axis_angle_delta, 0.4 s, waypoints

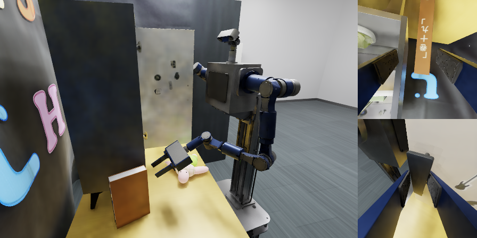R 207 -224 553, -29 78 -55, 94 35 0, 29. L 527 195 231, 89 -1 -46, -4 99 -10, 69. Camera 673 926 768, -32 -88 -34, -94 34 0

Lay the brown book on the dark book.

right position: -0.1 -0.1 -0.2; rotation: 0.59 -0.35 0.72 0.1; gripper: 2.4
left position: 2.0 2.1 -1.6; rotation: 0.91 0.40 0.12 5.7; gripper: 6.8
